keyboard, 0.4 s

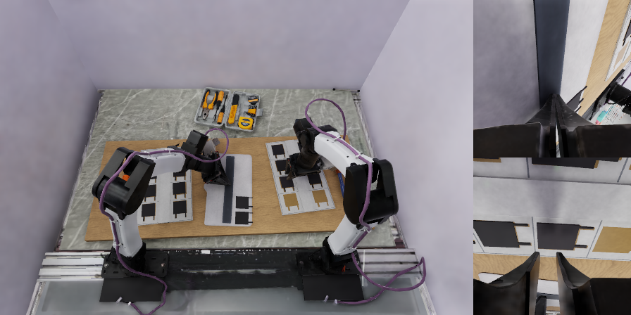R 208 905 459, 0 100 4, 19 4 -98, 18. L -14 932 444, 71 70 9, 70 -71 5, 0. Camera 964, 2 86 50, 100 -2 0

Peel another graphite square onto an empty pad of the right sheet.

R> a53 r3 s21 q15 z35
